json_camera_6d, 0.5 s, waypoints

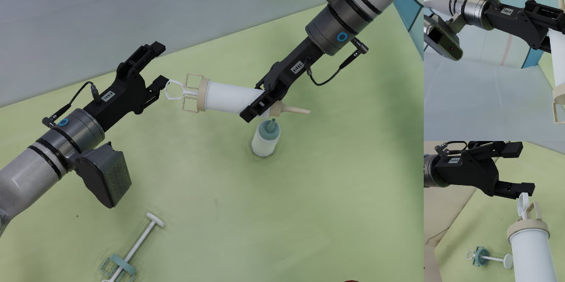R 61 -55 716, -63 59 50, 18 -52 83, 42. L -82 -110 703, 61 -63 47, 1 61 79, 61. Camera 894, 0 -27 -96
{"right": {"position": [0.061, -0.055, 0.716], "rotation": [-0.759, -0.612, -0.223, 0.176, -0.522, 0.834], "gripper": 0.042}, "left": {"position": [-0.082, -0.110, 0.703], "rotation": [0.792, 0.480, -0.378, 0.012, 0.607, 0.795], "gripper": 0.061}}

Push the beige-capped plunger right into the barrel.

{"right": {"position": [0.063, -0.057, 0.716], "rotation": [-0.756, -0.615, -0.226, 0.181, -0.528, 0.830], "gripper": 0.032}, "left": {"position": [-0.089, -0.108, 0.704], "rotation": [0.788, 0.483, -0.381, 0.011, 0.609, 0.793], "gripper": 0.062}}
